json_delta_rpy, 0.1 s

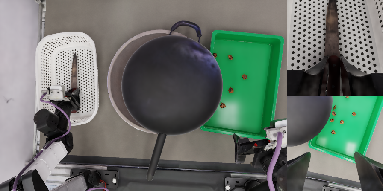R 230 -217 261, 74 16 -66, 22 -98 1, 86. L 355 396 24, 90 -1 -44, -1 -100 0, 23. Camera 301 3 857, 4 12 -99, 2 -99 -12

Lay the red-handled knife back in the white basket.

{"right": {"grip": 1.00}, "left": {"position": {"x": -0.1, "y": -0.9, "z": 0.0}, "rotation": {"roll": 0.1, "pitch": -0.4, "yaw": -0.3}, "grip": 0.00}}
